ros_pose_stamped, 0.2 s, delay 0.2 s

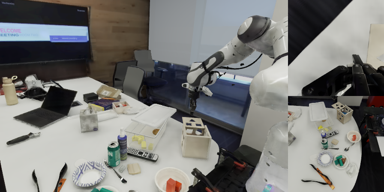R 561 -390 153, 0 1 -100, -67 74 1, 0. Camera -38 571 649, 71 -62 -33, -65 -76 2
pose: {position: {x: 0.5611, y: -0.3896, z: 0.1528}, orientation: {x: 0.357, y: -0.934, z: -0.004, w: 0.001}}
gripper: {position: 0.0000}

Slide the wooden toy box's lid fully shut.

pose: {position: {x: 0.5587, y: -0.3874, z: 0.1321}, orientation: {x: 0.358, y: -0.934, z: -0.003, w: 0.001}}
gripper: {position: 0.0002}
